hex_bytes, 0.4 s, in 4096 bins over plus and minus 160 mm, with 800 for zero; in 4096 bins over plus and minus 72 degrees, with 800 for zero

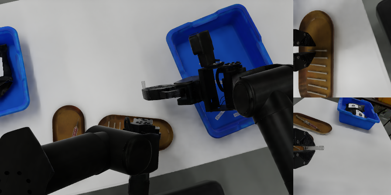R 4 914 188, -75 66 7, 63 67 39, 8. L -7 999 105, 2 97 25, -100 0 8, 12. Camera 1021, 0 98 19, 100 0 0

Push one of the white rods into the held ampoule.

800800800800800800FFF7FA80581A800800800E50
